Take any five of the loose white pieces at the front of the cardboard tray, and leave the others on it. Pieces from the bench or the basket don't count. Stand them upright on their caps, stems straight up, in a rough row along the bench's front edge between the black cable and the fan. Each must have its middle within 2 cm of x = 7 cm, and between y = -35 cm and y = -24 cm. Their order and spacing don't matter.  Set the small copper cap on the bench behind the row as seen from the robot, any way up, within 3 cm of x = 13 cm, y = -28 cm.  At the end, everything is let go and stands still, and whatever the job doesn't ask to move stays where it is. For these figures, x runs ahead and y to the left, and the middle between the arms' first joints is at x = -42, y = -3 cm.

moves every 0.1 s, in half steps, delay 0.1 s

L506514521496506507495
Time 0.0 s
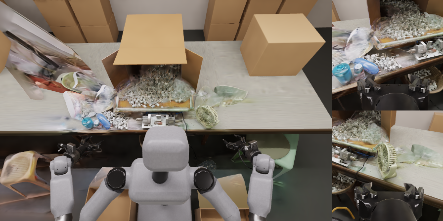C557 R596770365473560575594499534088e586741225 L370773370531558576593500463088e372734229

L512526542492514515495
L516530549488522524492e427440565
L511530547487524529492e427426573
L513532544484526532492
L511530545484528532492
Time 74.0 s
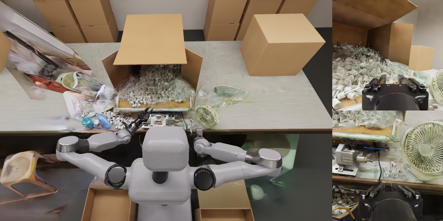C557 R540802392496573568600500506017e618714304 L463771430563498578577489438028e351721332

hold
hold
hold
hold
hold
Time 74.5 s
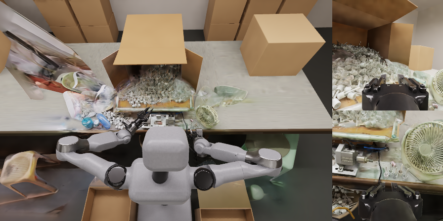C557 R540802392496573568600500506017e618714304 L463771430563498578577489438028e351721332

done
